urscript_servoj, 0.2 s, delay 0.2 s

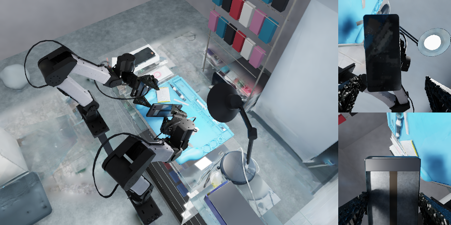R joints 13 81 24 33 -53 102, 285 -26 126, 36 90 -26, -58 -1 -82, 74. L joints -2 74 21 35 73 -103, 251 58 170, 24 -97 -9, 51 5 86, 93. Camera -39 -493 1038, 30 44 -85, 83 -56 0
servoj([0.2303, 1.4203, 0.4193, 0.5760, -0.9290, 1.7887]) # right
rq_move(54) # right
servoj([-0.0306, 1.2880, 0.3644, 0.6059, 1.2768, -1.7934]) # left
rq_move(3) # left

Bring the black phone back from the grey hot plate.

servoj([0.2747, 1.5199, 0.4489, 0.7780, -1.0045, 1.8456]) # right
rq_move(97) # right
rq_move(1) # left
